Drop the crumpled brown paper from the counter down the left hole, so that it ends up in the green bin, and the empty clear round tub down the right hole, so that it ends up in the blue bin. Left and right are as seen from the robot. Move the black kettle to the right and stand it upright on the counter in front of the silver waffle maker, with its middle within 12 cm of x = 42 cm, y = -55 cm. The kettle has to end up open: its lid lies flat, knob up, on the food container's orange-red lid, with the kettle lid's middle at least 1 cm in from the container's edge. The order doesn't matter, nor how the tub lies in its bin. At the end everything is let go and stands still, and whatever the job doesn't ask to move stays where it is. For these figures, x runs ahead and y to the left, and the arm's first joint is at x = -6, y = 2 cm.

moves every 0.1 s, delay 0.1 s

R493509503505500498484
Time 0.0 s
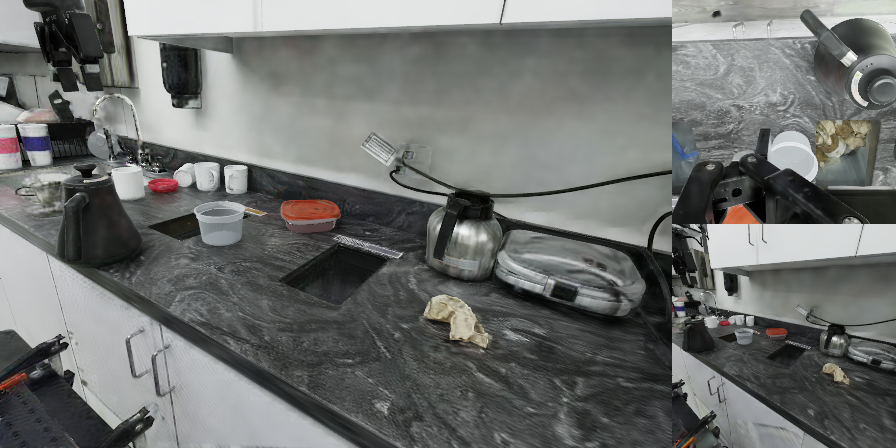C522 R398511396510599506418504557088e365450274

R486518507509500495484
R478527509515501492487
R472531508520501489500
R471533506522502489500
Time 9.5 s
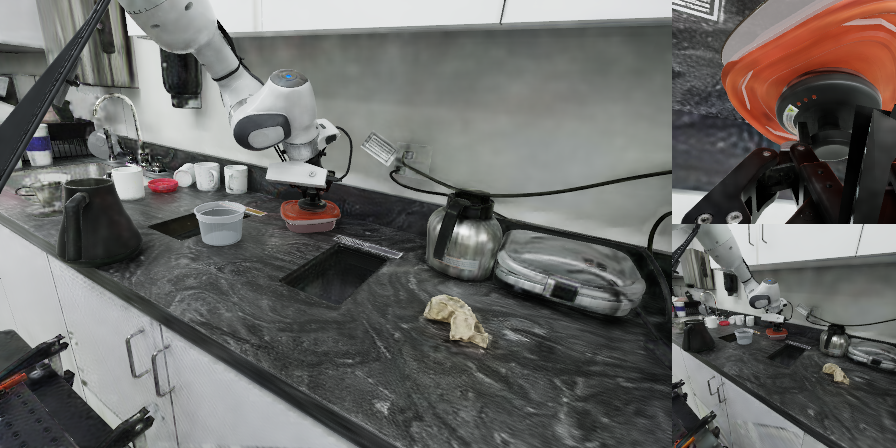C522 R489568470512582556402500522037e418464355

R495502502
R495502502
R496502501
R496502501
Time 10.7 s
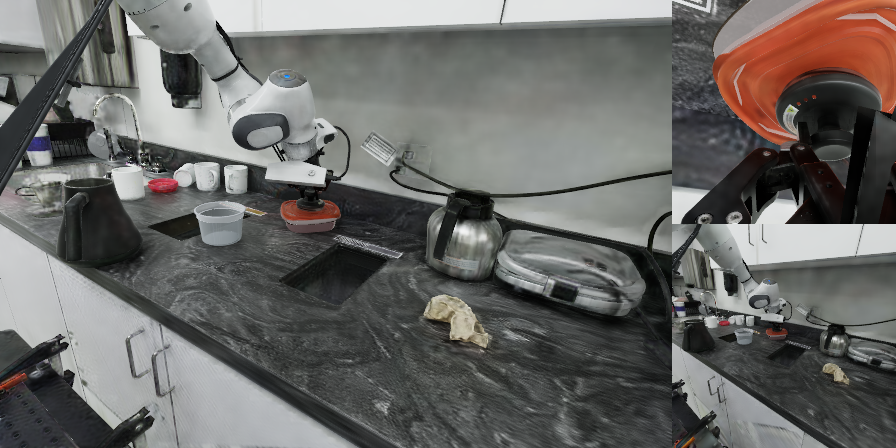C522 R488568471512582556402501519037e418464356

R500502498
R500502498
R500501498500500501519
R500501498500500501519
R500501498500500501519
R503497499501501499511
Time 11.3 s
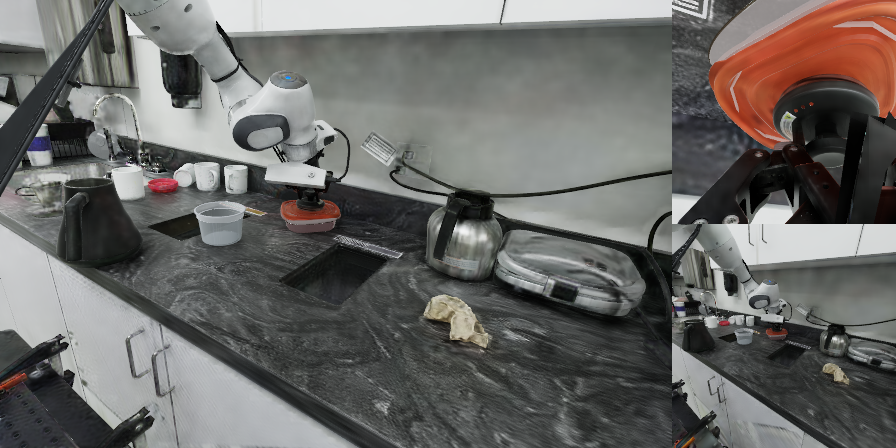C522 R487570471510583555402500519050e418465356

R502484495
R500476489501501499500
R495472479500504500500
R488470470500506501500
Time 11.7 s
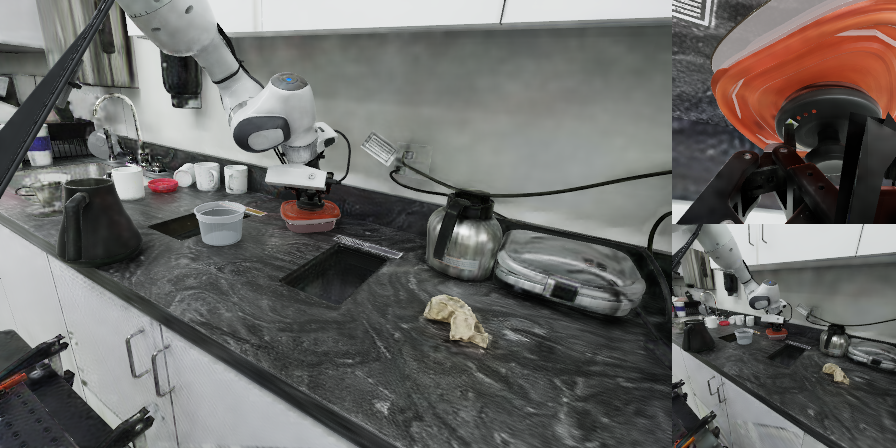C522 R488570469511583555402500520056e417463355

R479471462499509503500
R472472457498510503500
R467475456496510504500
R464476456494510504500
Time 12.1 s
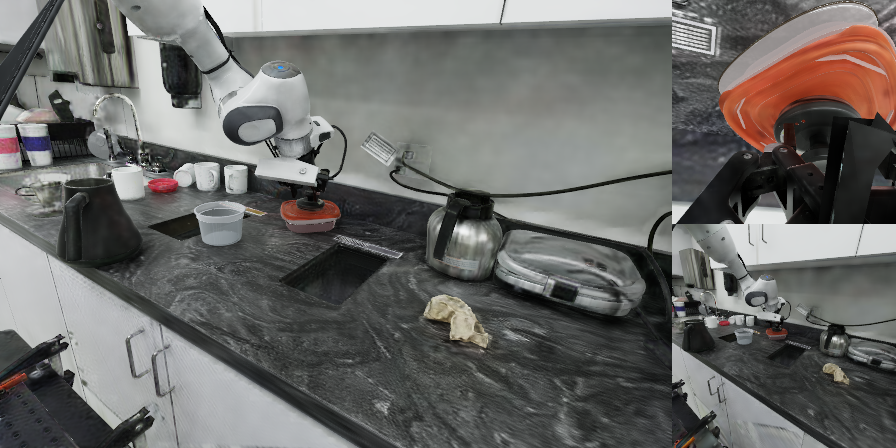C522 R483566460512585552404496528056e412458349

R462478457492510505500
R460479458491510506500
R458481460490509507500
R458484461489509508500
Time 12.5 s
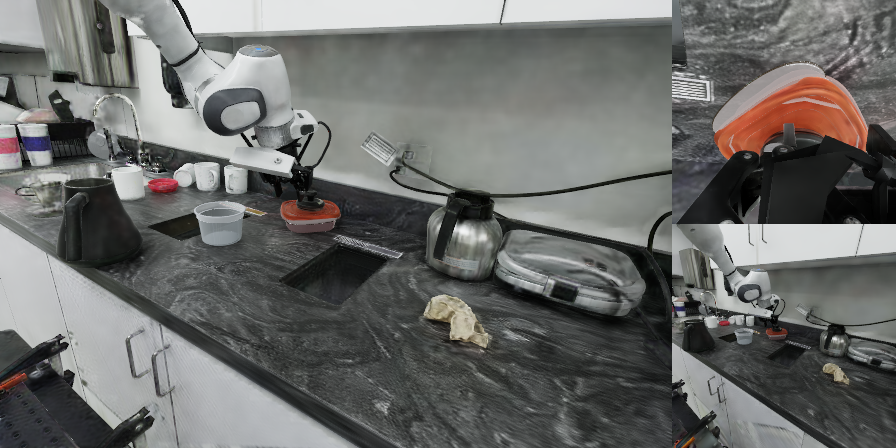C522 R474564450511590542407494537056e406451343

R457488463488508509500
R458491465488508509500
R459495468488507509500
R460498470489507509500
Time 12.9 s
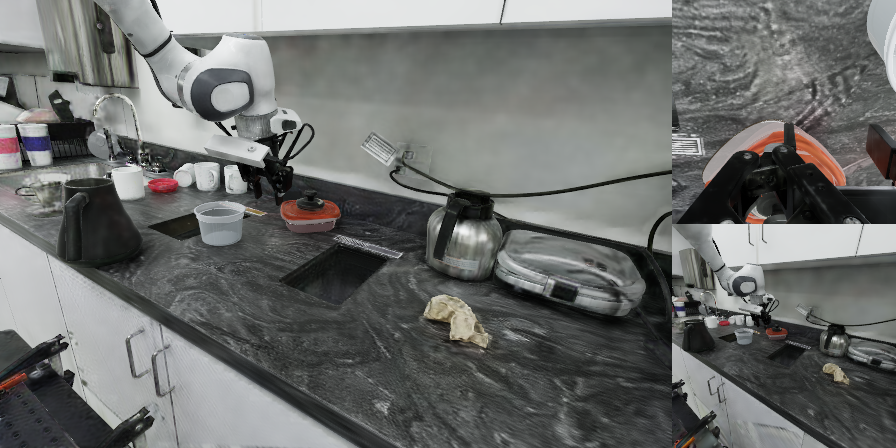C522 R462565440504596528411491544056e402448337

R462502472489506508500
R465503474490505507500
R473500481493504505500
R480502487496503503500
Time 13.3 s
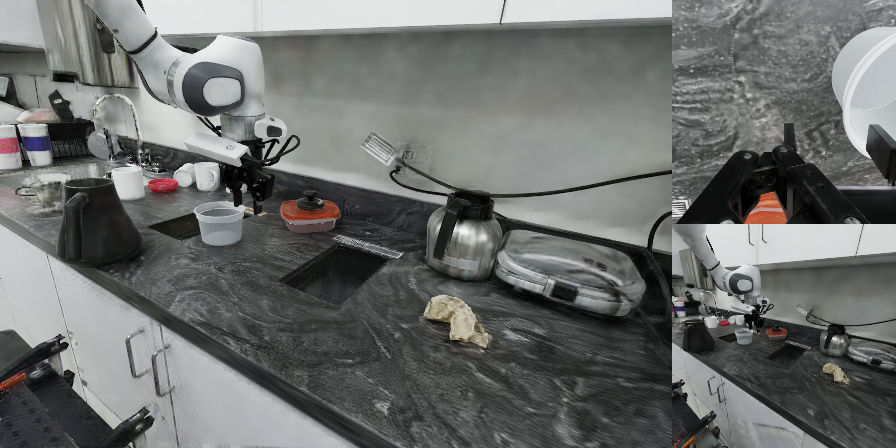C522 R452570433496599516414489549056e400447335

R486503492498502502500
R488504495498502502500
R491501498
R493502502
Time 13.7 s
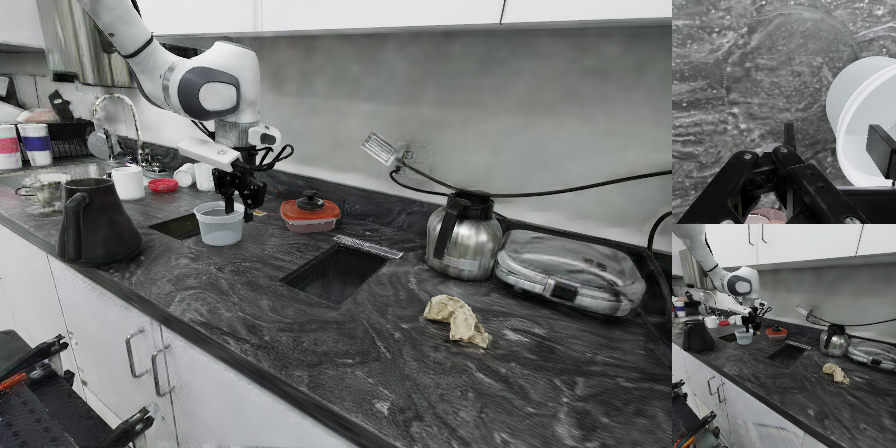C522 R449573430494599513415488551056e400447336

R494502505
R494503506
R495504507
R495504508
